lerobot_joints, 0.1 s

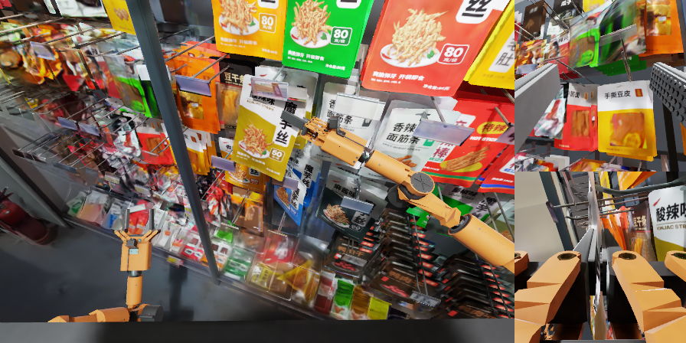R joints 149 -53 -148 -94 141 10 -59, 569 -82 430, 54 83 17, 84 -49 -24, 2. L joints -101 -92 131 -12 -38 -106 10, 537 384 91, 81 1 59, 1 -100 0, 72. Torso joints 17. Base. Camera 53 -1 763, 70 -1 -71, -1 -100 0
{"right_j1.pos": 148.9, "right_j2.pos": -52.9, "right_j3.pos": -148.1, "right_j4.pos": -94.2, "right_j5.pos": 141.0, "right_j6.pos": 9.8, "right_j7.pos": -59.2, "right_grip.pos": 3, "left_j1.pos": -100.7, "left_j2.pos": -91.9, "left_j3.pos": 131.0, "left_j4.pos": -12.0, "left_j5.pos": -37.7, "left_j6.pos": -105.8, "left_j7.pos": 10.2, "left_grip.pos": 100, "t1.pos": 17.2, "forward.pos": 0.0, "left.pos": 0.0, "turn_left.pos": 0.0}

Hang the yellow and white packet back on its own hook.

{"right_j1.pos": 148.9, "right_j2.pos": -53.2, "right_j3.pos": -147.5, "right_j4.pos": -93.3, "right_j5.pos": 141.3, "right_j6.pos": 10.7, "right_j7.pos": -59.7, "right_grip.pos": 0, "left_j1.pos": -100.7, "left_j2.pos": -91.9, "left_j3.pos": 131.0, "left_j4.pos": -12.0, "left_j5.pos": -37.7, "left_j6.pos": -105.8, "left_j7.pos": 10.2, "left_grip.pos": 100, "t1.pos": 17.2, "forward.pos": 0.0, "left.pos": 0.0, "turn_left.pos": 0.0}
